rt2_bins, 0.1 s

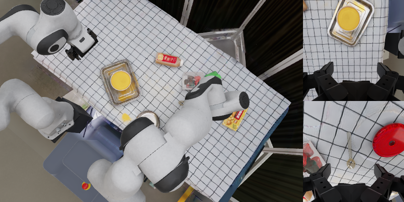R 522 -295 85, -17 35 -92, -91 -42 1, 85. L 329 244 314, 0 2 -100, -100 2 0, 85. Camera 222 -240 1202, 14 12 -98, 65 -76 0

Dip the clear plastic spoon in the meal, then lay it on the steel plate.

0 128 128 126 128 128 128 0 128 128 128 128 128 128 0
